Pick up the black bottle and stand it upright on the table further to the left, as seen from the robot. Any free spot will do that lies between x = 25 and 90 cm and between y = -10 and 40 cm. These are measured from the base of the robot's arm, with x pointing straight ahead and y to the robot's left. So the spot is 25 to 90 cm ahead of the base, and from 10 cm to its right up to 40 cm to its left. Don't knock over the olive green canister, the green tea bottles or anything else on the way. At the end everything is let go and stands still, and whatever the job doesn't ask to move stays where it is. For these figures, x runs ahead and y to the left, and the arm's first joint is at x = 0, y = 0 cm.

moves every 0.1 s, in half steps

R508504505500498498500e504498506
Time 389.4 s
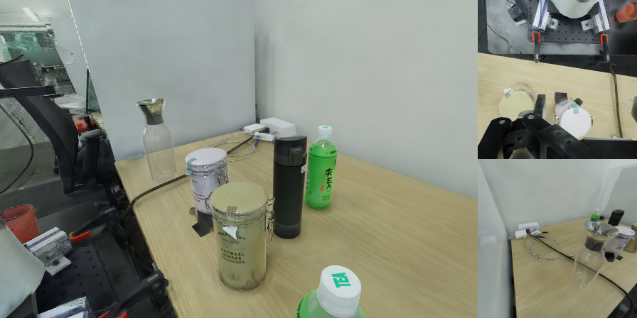C525 R468483339471595492434486574087e385419286

R533518517502494496500e514490521
R567538536505486490500e530480545
R606562553507478485500e550470570
R637588563507470483500e572464596
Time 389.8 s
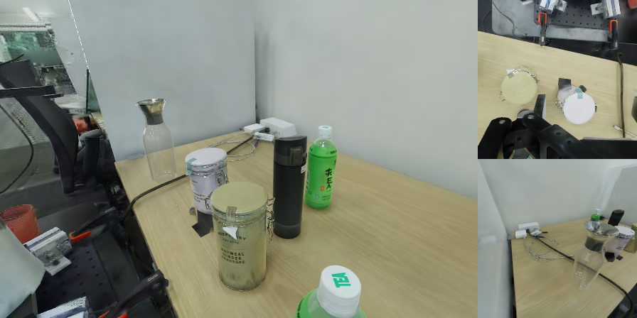C525 R478488344478597494428488569087e389417290

R659610567508462481500e593464612
R671628566509458483500e613470618
R672640562509456483500e627480615
R666644556509454483500e634492605
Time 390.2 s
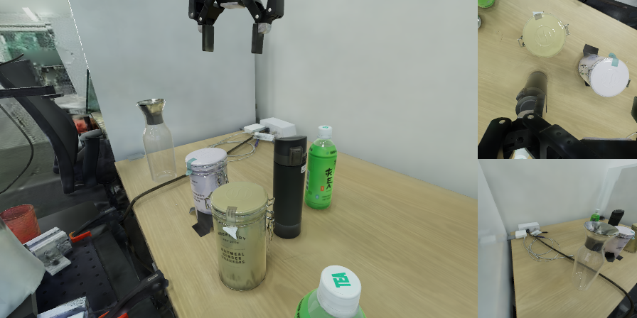C525 R499505353490599495416494554087e400413303

R651638546509456485500e631502589
R629622539509460487500e621510572
R606596531509468489500e600514554
R576562524509476493500e571512536
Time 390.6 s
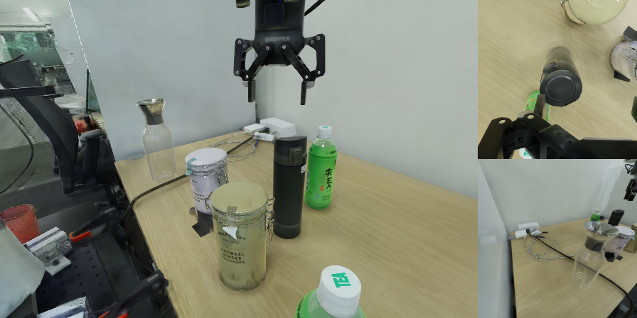C525 R519527359499600498406500535087e418413315

R547528516506486496500e543508520
R527504512504492498500
R517490509504496498500
R513488507
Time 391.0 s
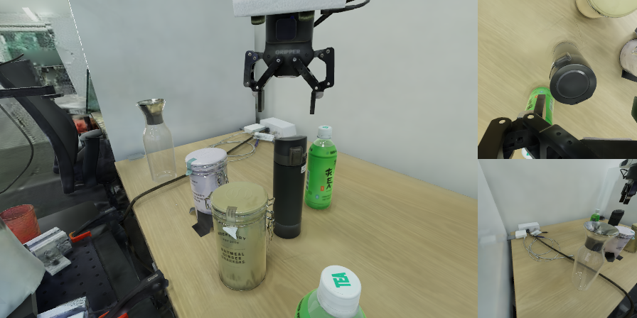C525 R522531360500600498405500532087e423414317

R512490505
R510492503
R508494503
R504498502
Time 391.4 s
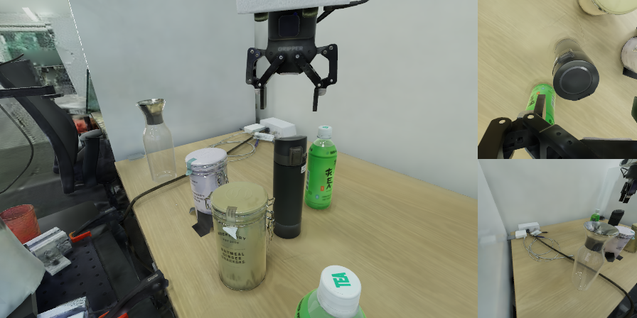C525 R523529360500600500405500531087e423414317

hold
hold
hold
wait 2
R504524494
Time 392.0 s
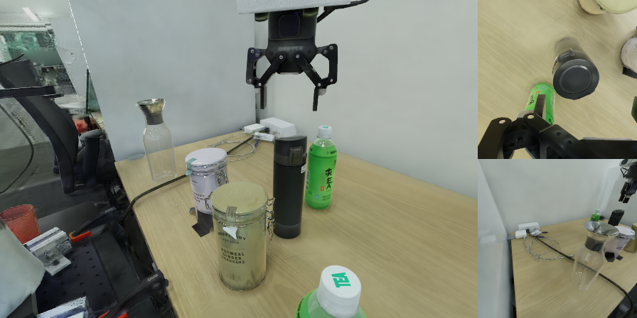C525 R523529361500600500405500531087e424414317

R509546491
R509568491
R505582492
R498586494
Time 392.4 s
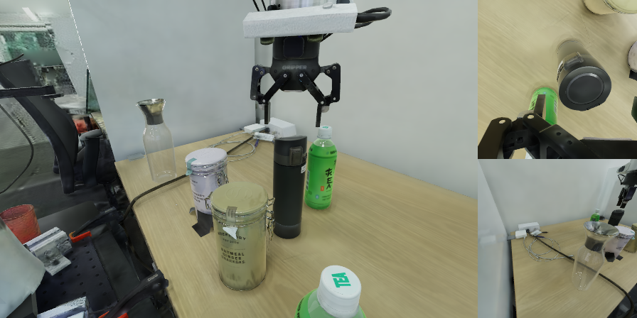C525 R525536360500600500405500531087e427415319

R496586496
R494572496
R494560496
R494542498
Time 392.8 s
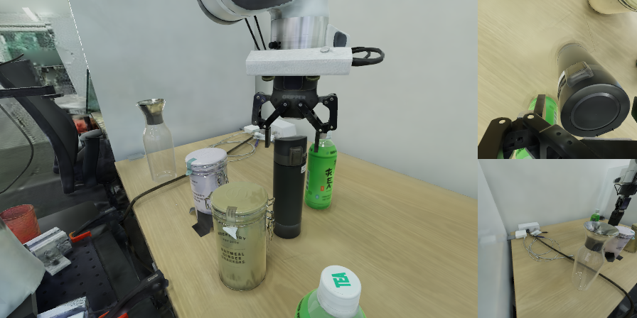C525 R525548360499600500405499531087e434418321

R494528498
R494516498
R492508497
R492504497500498498460
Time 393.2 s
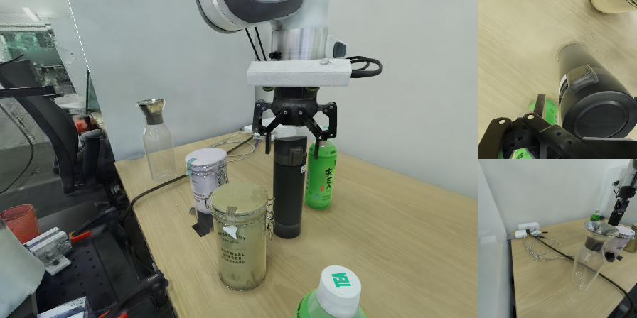C525 R526552360499600500405499531087e436419322

R492502497500498498460
R492502495500498498460
R490502495500500498460
R492500497500500498460
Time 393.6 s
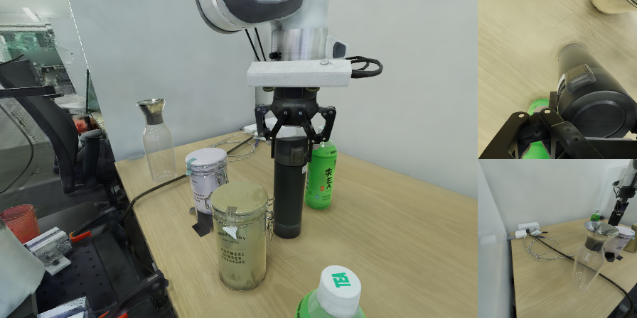C525 R526552360499600500405500530065e436419322

R492500497500500498460
R492500497500500498460
R492500497
R492500497
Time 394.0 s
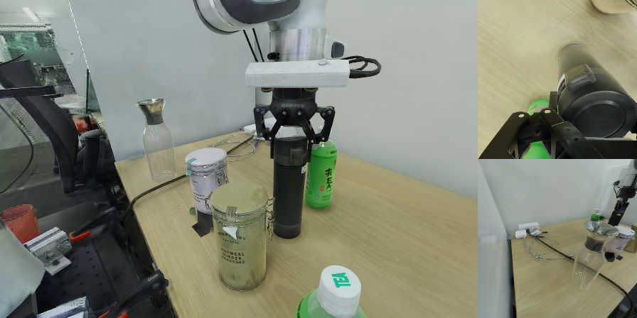C525 R525552360500600500405500530065e436419322

R494500498
R494500498
R496486498
R496474498
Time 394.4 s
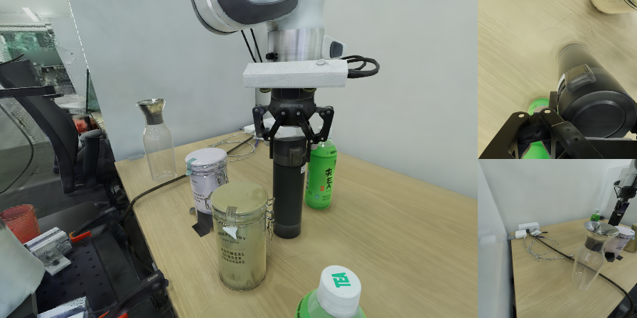C525 R525552360501600500405501530065e435418322

R493450507
R493426517
R495428516
R499438512
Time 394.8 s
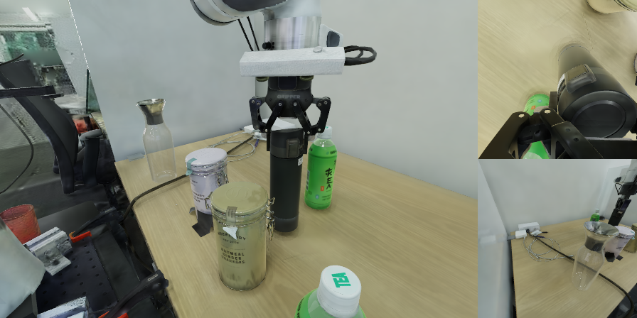C525 R523547361501600501404501529065e432417321

R501456508
R504470504
R504476504
R506478504
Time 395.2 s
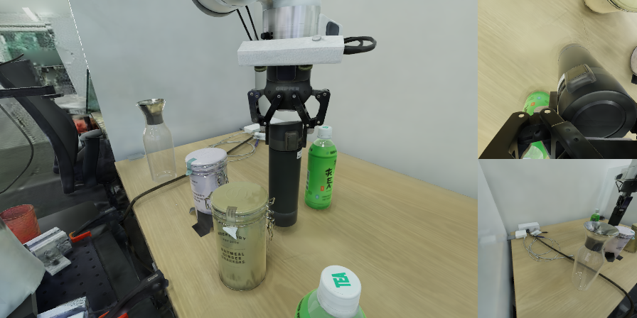C525 R523544361500600500404500529065e430416320

R508482505
R506488504
R504496502
hold
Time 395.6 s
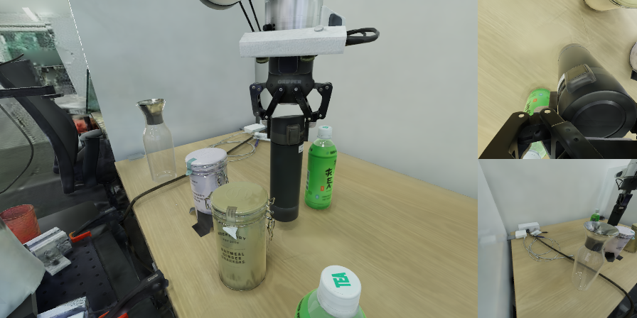C525 R524542362500600500405500531065e429416320

R500504498
R500504498
R492492521
R484480545
R479474566
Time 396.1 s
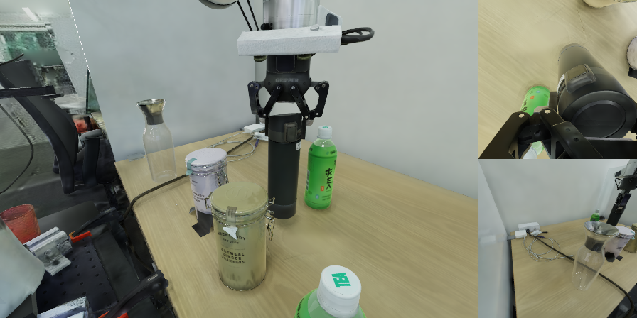C525 R522541365500600500405500531065e429416321

R474470578
R473474580
R474480578
R476488576
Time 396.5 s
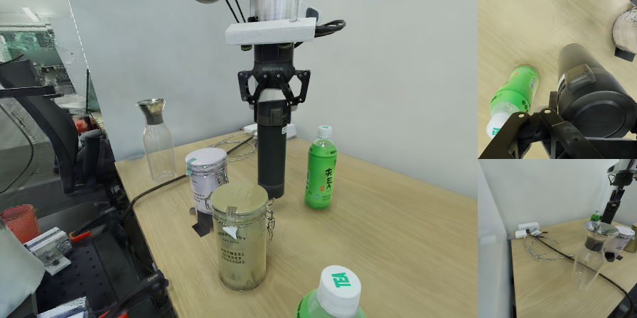C525 R518538378500600501405500530065e428416323

R478496574
R480506577
R482516579
R484530579
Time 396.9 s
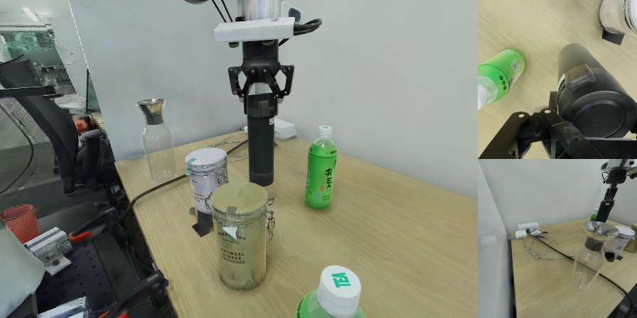C525 R512537390501600501405500530065e428416325

R486538579
R490554571
R497566566
R506570547
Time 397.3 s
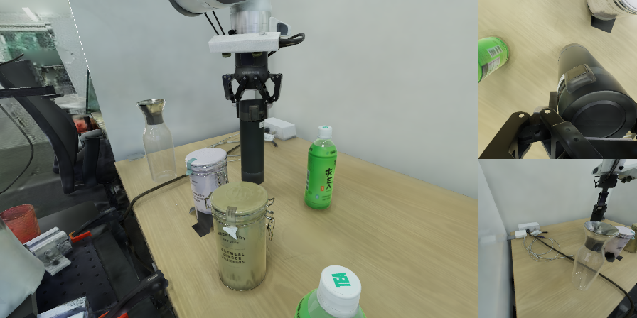C525 R508542399499600499405500530065e431418329

R514570529
R517558517
R517546511
R517534509
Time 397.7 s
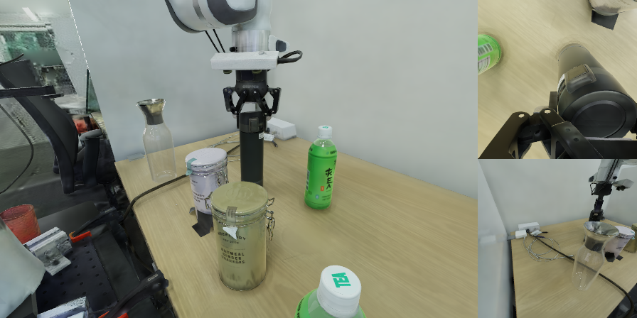C525 R508549401499600499405499530065e435421332

R515528509
R515522509
R515520507
R515518507502500496523
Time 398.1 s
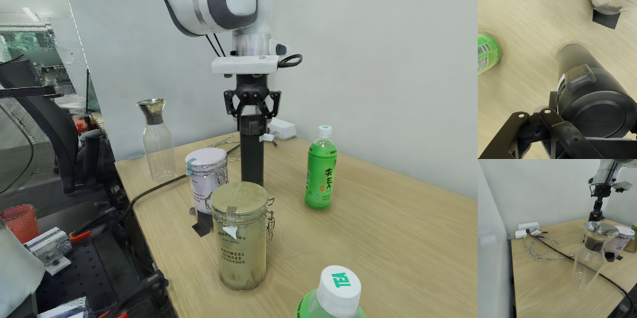C525 R508551401499600499405499531065e436421333

R515516507502500496523
R513514507502500496523
R513514507502500498517
R510518505500500498508
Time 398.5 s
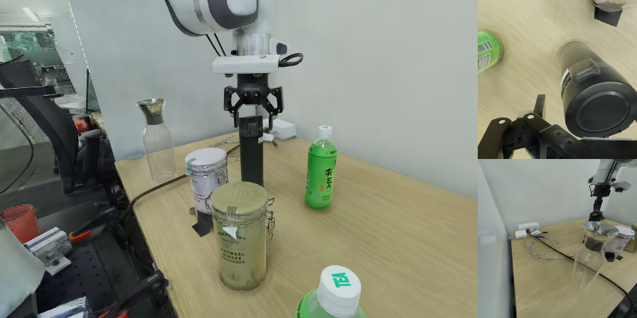C525 R509551402500600500405500531088e436422333

R508518503
R506516500
R504510500
R504504500
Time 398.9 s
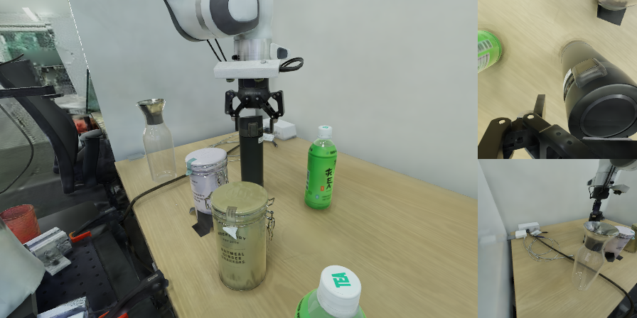C525 R510553402500600500405500531088e438422334

hold
R502496498
R500496498
R498458498
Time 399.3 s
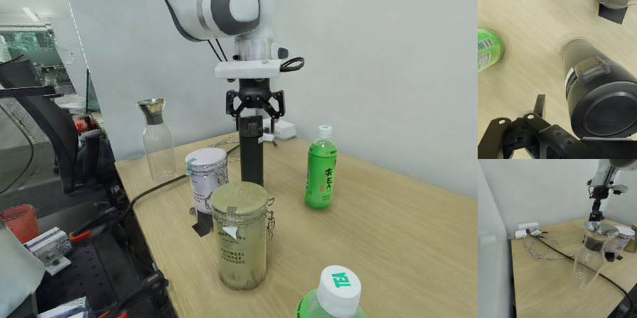C525 R510553403500600500405500531088e437422334

R498420498
R494374496
R491340491
R485372489
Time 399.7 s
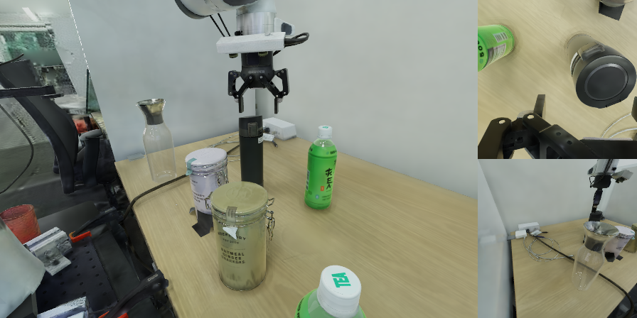C525 R513538404502600499405502531088e433420331

R479418488
R475466490
R477494492502498506500
R476504494501498508500
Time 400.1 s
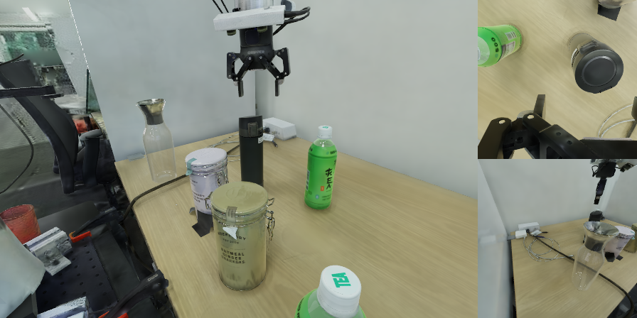C525 R513531403503600499405503531088e429418329

R476502494501498508500
R480500494502498506500
R486498495
R492496497
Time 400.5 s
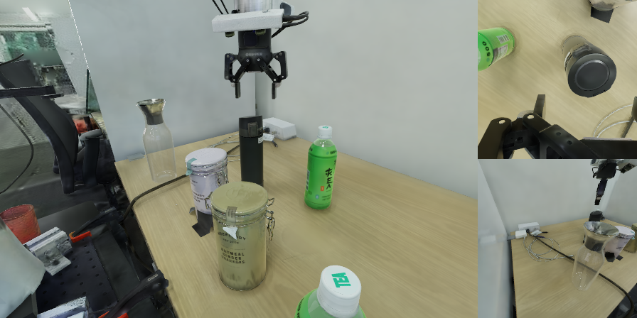C525 R511532403500600500405500531088e429418329

R494494498
R496494498
R496494498
hold
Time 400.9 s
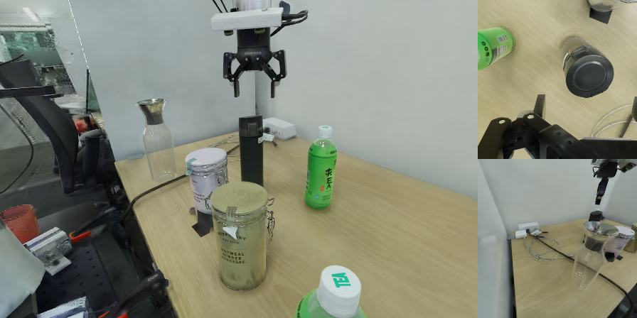C525 R510531402500600500405500530088e429417328

hold
hold
hold
hold
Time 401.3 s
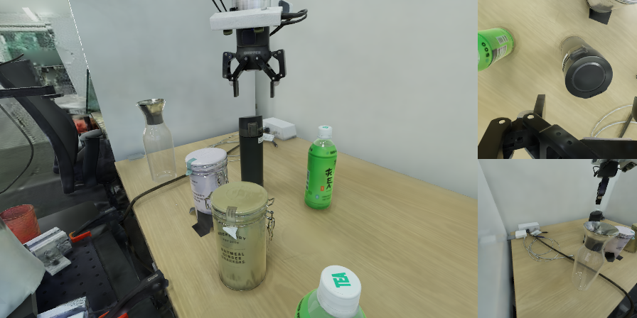C525 R510531402500600500405500530088e428417328

hold
hold
hold
hold
